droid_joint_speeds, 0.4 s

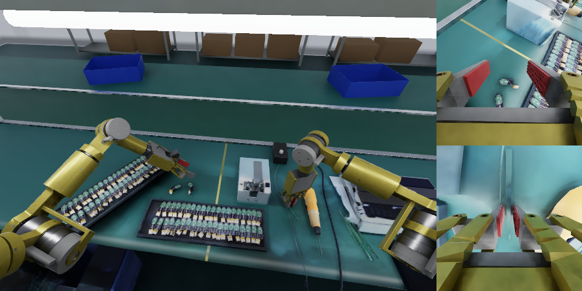R joints -51 82 -146 71 36 -90 -150, 524 -290 20, 1 1 -100, 29 -96 0, 15. L joints -129 -93 115 -65 -44 74 41, 625 125 119, 19 -63 -75, -92 -39 9, 63. Torso joints 348. Base. Camera 60 1 781, 73 0 -68, -1 -100 -1

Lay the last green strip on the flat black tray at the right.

[-0.01, 0.00, 0.00, -0.02, -0.01, 0.02, 0.00, 0.79, 0.00, 0.00, 0.00, 0.00, 0.00, 0.00, 0.00, 0.22, 0.000, 0.000, 0.000, 0.000]
